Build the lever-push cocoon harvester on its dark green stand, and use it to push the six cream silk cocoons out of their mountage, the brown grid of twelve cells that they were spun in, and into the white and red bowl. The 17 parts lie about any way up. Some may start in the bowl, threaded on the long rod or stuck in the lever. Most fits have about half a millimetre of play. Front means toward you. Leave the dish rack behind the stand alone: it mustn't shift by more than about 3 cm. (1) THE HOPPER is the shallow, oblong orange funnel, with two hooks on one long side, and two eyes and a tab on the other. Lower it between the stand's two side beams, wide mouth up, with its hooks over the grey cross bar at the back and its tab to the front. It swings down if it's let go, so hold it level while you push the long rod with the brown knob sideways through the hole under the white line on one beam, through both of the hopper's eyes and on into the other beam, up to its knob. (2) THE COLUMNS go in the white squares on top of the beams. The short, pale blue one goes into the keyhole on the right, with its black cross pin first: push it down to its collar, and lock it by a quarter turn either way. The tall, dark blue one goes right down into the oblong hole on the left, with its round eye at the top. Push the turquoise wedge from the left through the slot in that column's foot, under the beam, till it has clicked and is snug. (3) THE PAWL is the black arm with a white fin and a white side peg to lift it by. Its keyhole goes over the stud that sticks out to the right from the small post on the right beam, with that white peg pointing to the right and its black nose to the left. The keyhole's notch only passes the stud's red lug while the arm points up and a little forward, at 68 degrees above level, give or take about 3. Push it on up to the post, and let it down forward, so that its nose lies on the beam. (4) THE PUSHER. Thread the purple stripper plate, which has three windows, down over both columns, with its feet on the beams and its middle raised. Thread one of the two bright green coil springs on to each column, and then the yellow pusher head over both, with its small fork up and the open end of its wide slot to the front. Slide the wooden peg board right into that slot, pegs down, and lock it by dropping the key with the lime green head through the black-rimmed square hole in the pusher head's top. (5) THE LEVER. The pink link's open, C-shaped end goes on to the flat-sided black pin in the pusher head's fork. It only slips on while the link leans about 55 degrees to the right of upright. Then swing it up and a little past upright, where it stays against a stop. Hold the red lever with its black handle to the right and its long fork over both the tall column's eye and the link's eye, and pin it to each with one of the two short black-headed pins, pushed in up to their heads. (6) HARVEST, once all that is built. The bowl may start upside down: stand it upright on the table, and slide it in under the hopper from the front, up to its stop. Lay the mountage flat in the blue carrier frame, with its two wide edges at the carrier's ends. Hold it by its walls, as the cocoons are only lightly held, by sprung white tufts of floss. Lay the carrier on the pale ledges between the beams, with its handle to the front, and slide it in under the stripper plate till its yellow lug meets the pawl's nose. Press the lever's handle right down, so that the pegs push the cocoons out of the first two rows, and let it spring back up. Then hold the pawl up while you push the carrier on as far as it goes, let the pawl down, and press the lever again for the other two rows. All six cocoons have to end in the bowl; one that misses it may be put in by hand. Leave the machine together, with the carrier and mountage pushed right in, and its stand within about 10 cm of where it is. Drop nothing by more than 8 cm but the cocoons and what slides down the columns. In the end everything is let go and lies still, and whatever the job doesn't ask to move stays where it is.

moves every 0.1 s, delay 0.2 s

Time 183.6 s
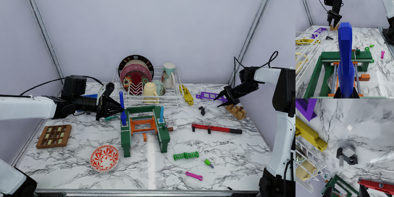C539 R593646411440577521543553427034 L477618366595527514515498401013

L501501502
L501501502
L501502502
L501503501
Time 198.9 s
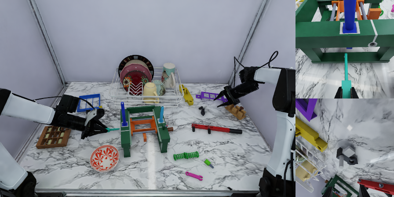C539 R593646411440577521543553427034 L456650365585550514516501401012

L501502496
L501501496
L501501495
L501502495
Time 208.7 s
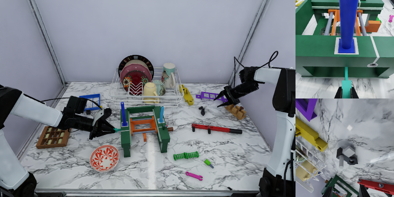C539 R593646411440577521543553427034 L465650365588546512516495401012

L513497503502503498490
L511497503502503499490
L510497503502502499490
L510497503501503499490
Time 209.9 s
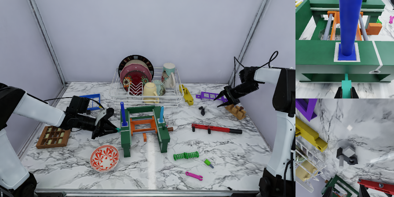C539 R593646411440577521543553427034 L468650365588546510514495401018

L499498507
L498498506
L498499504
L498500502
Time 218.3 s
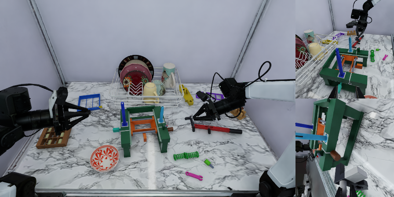C539 R552634370416554498550578537009 L450603347589518542542506409024

R479487486525479516492 L501498499
R480488487524480517492 L501498499
R481488488524481517492 L501498499
R481489489522482517492
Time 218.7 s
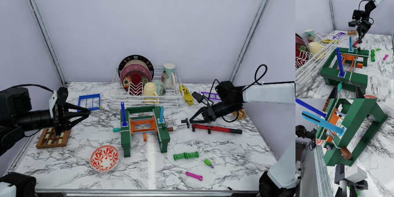C539 R546633364412546492532572562009 L450604347589519543542505410024

R482491490521483517492
R482492492520484516492
R483495493519485516492
R484498494517485515492
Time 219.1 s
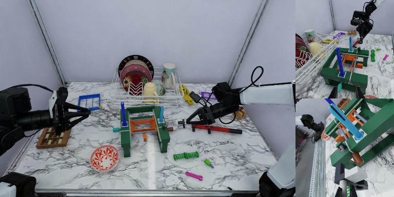C539 R542631361409539487514560579009 L450604347589518543542506410024

R485500495515486515492
R485501495514487515492
R483499497514488515492
R482497497511490513492
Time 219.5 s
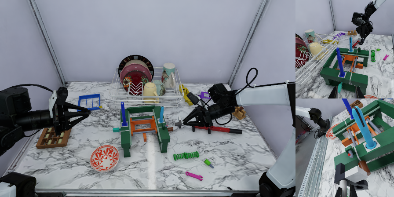C539 R538631360408534482501549587009 L450603347589518543542506410024

R484499498506493510492
R486500498502495508492
R490500499500497507492
R490500499498498506492
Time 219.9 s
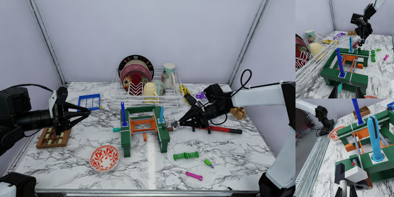C539 R534630359407530478491537592009 L450603347589518543542506410024

R489500498497498505492
R488499498497498505492
R490498498497498504492
R494499499498498504492
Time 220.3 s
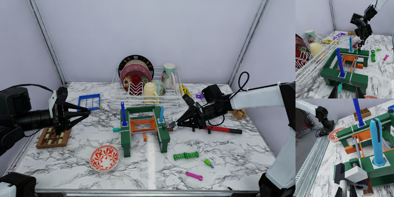C539 R532631359407529478490536593009 L450603347589518543542506410024

R497498500498498504492
R498499500498498504492
R498499499498498503492
R498499499498498503492
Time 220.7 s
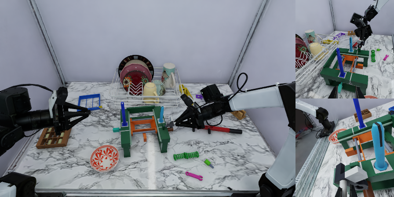C539 R530631359407528478490537592009 L450603347589518543542506410024

R498500499498498503492
R498501499498498503492
hold
hold
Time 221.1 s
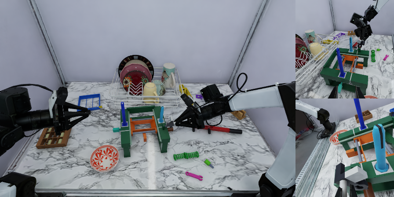C539 R530630358406526477488537592009 L450603347589518543542506410024

hold
hold
hold
hold
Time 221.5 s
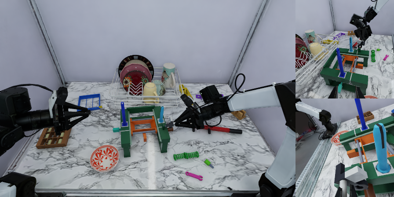C539 R530631358406524476486538592009 L450603347589518543542506410024

hold
R500501500499500499492
R499501499
R497501499
R496501499
R496501500
R497502501
R498502501
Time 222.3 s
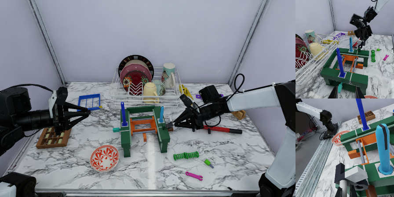C539 R529630358406524475486539591009 L450603347589518543542506410024

R499503501
R500503501
R500504501
R500504500
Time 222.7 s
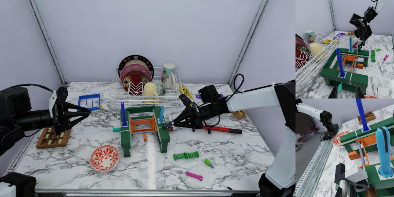C539 R528630358406524475486539591009 L450603347589518543542506410024

R500503500
R500503500
R500503500
R500502500
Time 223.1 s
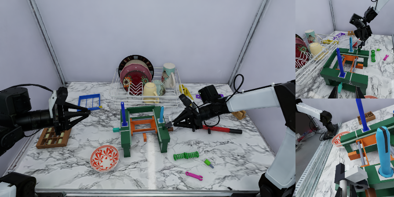C539 R528630358406524475486539591009 L450603347589518543542506410024

R501502501
R501502501
hold
hold
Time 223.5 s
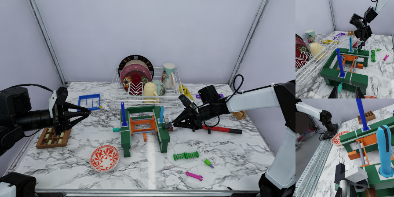C539 R528631358406524475486539591009 L450603347589518543542506410024

hold
hold
R500500500
hold
R499500500
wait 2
R498500500
R498500500
R498500500
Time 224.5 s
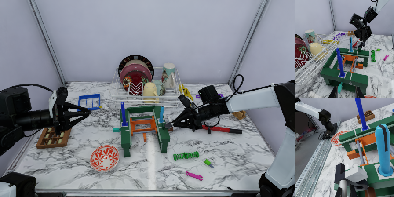C539 R528631358406525476487539591009 L450603347589518543542506410024

R497499500
R497500500
R498500500
R499500500
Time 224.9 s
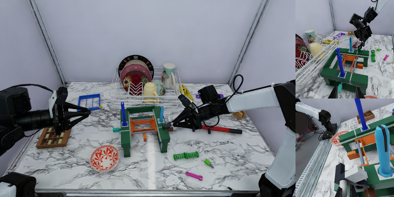C539 R528631358406525476487539591009 L450603347589518543542506410024

R499500500
hold
R499500500
R499500500
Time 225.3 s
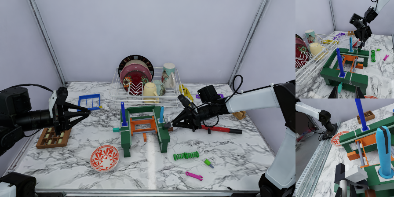C539 R527631358406525476487539591009 L450603347589518543542506410024

R498500500
R498500499
R497500499
R497500500
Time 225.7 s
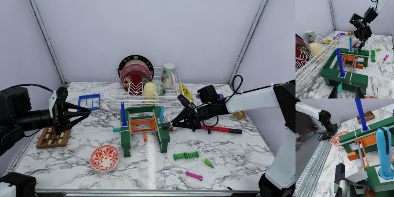C539 R527631358406525476487539591009 L450603347589518543542506410024

R497500500
R497500500
R498500500
R498501500
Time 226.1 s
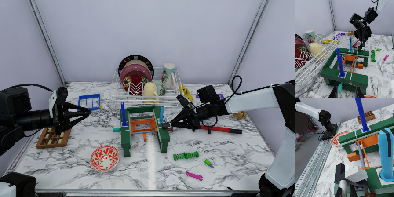C539 R526631358406525476486539591009 L450603347589518543542506410024

R498501500
R497500500
R497500500
R497501500
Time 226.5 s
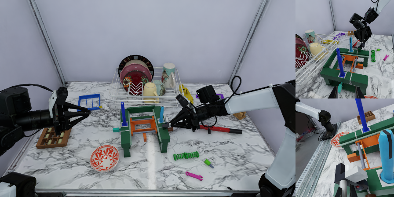C539 R525631358406525476486539591009 L450603347589518543542506410024

R497501500
R497501500
R497500500
R497500500
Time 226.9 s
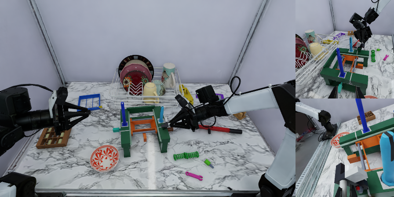C539 R524631357406525476486539591009 L450603347589518543542506410024

R498501500
R498501499
R500500500500500500492
hold
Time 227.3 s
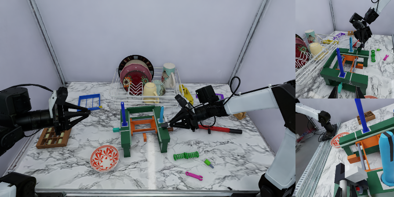C539 R524631357406525476487540591009 L450603347589518543542506410024

R501500500
R502499500
hold
R502500498506500501492
R502501497513500502492
R502502496519500503492
R502503496522500502492
R501503496524501502492
R501503496524501502492
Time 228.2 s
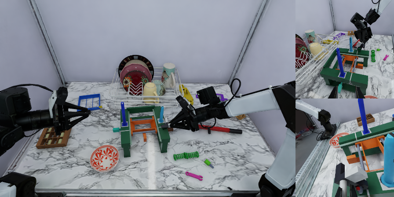C539 R525631357406524478485530594009 L450603347589518543542506410024

R501504496525501502492
R501504497524501502492
R501504497524500502492
R501504498524500502492
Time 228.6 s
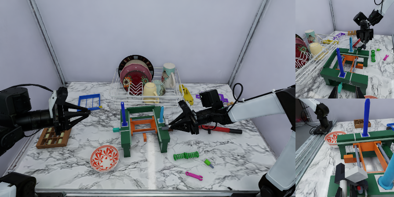C539 R525633356405525483485508599009 L450603347589518543542506410024

R501504498524501502492
R501504498525501502492
R501504499525501502492
R501504499525501502492
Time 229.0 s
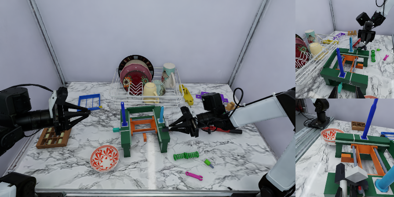C539 R525634355404525489485486598009 L450603347589518543542506410024

R501504499524501502492
R501504500525501502492
R501504500524501502492
R501504501525501502492
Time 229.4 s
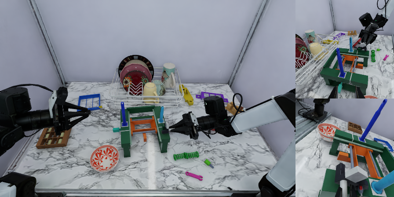C539 R525636354403524494486464592009 L450603347589518543542506410024

R501504501525500503492
R501505501525500503492
R501503502519500503492
R501501502513500502492
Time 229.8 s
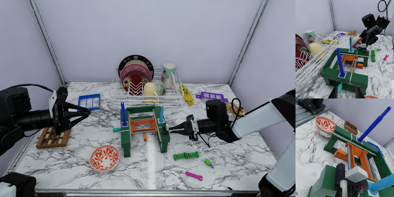C539 R525637354403523500487444582009 L450603347589518543542506410024

R501500501507500501492
R501499501504500500492
R501499501503500500492
hold
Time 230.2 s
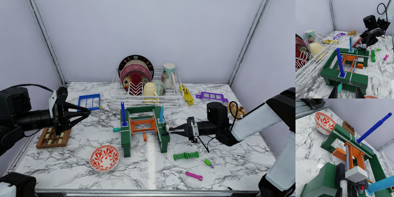C539 R525638354402521502488436575009 L450603347589518543542506410024

hold
hold
hold
hold
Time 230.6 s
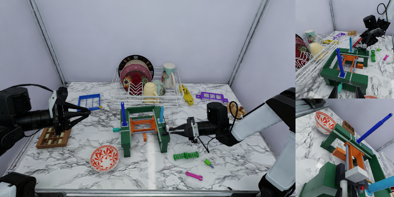C539 R525638354402521502488434574009 L450603347589518543542506410024

hold
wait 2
R500499501500500500524
R500499501500500500524
R500499500500500500520
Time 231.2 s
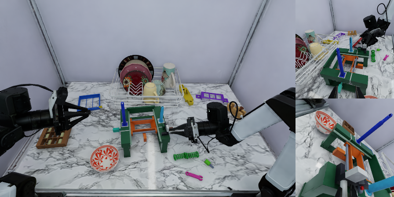C539 R525638354402521503488434574010 L450603347589518543542506410024

hold
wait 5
R511497501
R522496501
R532495504498502499500
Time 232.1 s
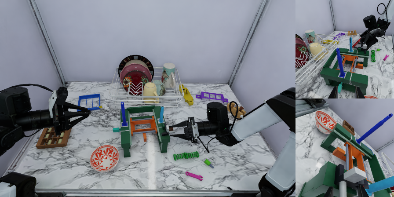C539 R525638354402521502487434574031 L450603347589518543542506410024

R536496506496503498500
R528502516491507496500
R519509525486511495500
R512513534482515494500
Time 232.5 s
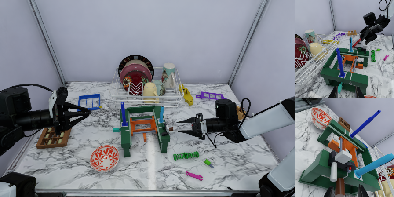C539 R534635358403521508492433574031 L450603347589518543542506410024

R509511544482519494500
R511514549480523494500
R514516551479525494500
R517517551479526495500
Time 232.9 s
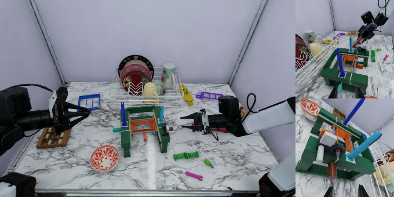C539 R538636366405527517498442582031 L450603347589518543542506410024

R518516552480526495500
R521515551480527496500
R522515550481527497500
R524515548481528497500
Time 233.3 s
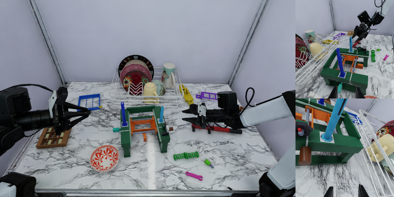C539 R543639379412535532515456589031 L450603347589518543542506410024

R526516548482528498500
R528515547483528498500
R530515546483529499500
R532514544484529499500
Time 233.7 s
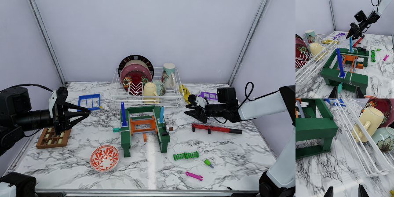C539 R549641391422543546535469589031 L450603347589518543542506410024

R533514543485529500500
R535514542485530500500
R536514541486530500500
R538513539487530501500
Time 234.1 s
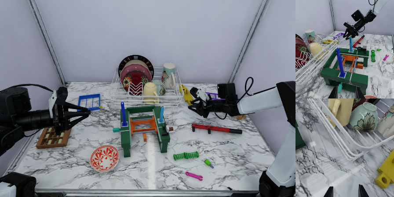C539 R557644402436551557556481581031 L450603347589518543542506410024

R539512537488530501500
R541512535489531501500
R542511534489531501500
R543510533490531501500
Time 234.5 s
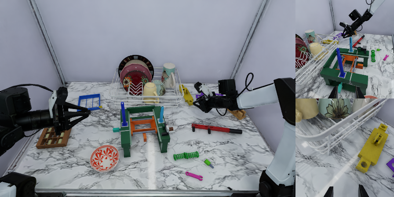C539 R566646412451558565575489566031 L450603347589518543542506410024

R545510532491532501500
R547510529492532501500
R547510527492532501500
R548508525493533501500
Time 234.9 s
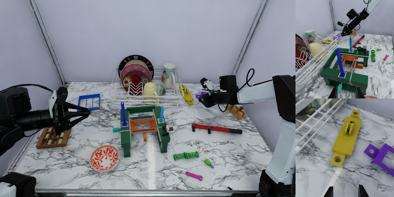C539 R577647420468564570589495545031 L450603347589518543542506410024

R549507524494533501500
R537506517496525501500
R535507514497523500500
R533507513498522500500
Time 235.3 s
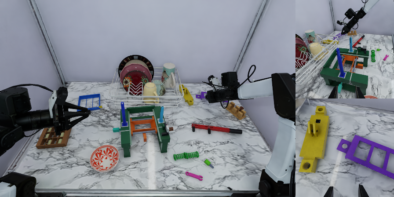C539 R589649426486569572598499520031 L450603347589518543542506410024

R533505514499522500500
R527503513500517500500
R525502511500516499500
R522502511500514499500
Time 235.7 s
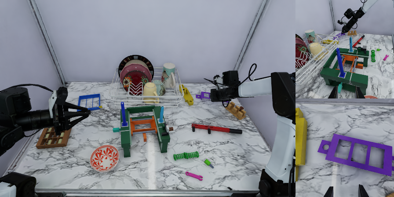C539 R597650428499571571600500501031 L450603347589518543542506410024

R521502511500514499500
R520503511500513499500
R520503509500512499500
R519503509501512498500
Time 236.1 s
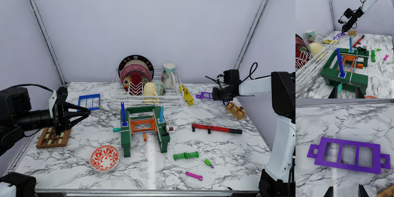C539 R601649429505572570600501492031 L450603347589518543542506410024

R519503509501511498500
R518502509501510498500
R515502510501509499500
R512502509501507499500
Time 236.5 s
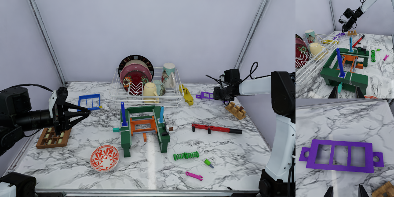C539 R603650430509572569599500487031 L450603347589518543542506410024

R510502508501506498500
R509502507501505498500
R509502508501505498500
R507502507501504498500
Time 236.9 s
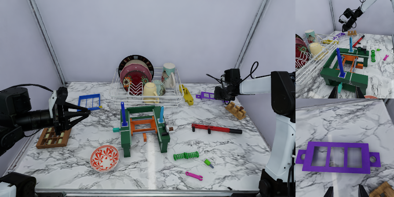C539 R605650430511572568599500484031 L450603347589518543542506410024

R505500505501503499500
R503499502
R501497502
R500498501
